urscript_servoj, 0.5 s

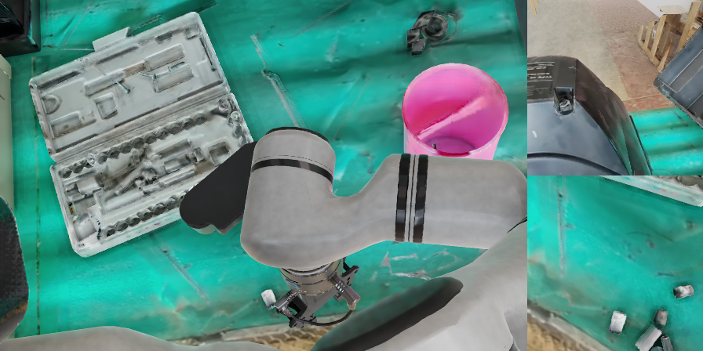R joints 29 94 -143 -116 -138 -89 221, 175 -175 28, 0 0 -100, 56 -83 0, 31. L joints -52 -110 54 111 163 105 -179, 524 219 368, 81 -13 -57, -16 -99 0, 62. Camera -31 -198 850, 40 8 -91, -11 -99 -13
servoj([0.4977, 1.6368, -2.5040, -2.0196, -2.4046, -1.5496, 3.8610]) # right
rq_move(128) # right
servoj([-0.9129, -1.9212, 0.9498, 1.9413, 2.8378, 1.8379, -3.1170]) # left
rq_move(0) # left

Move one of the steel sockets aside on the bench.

servoj([0.4809, 1.6505, -2.5288, -1.9796, -2.4322, -1.5116, 3.8442]) # right
rq_move(126) # right
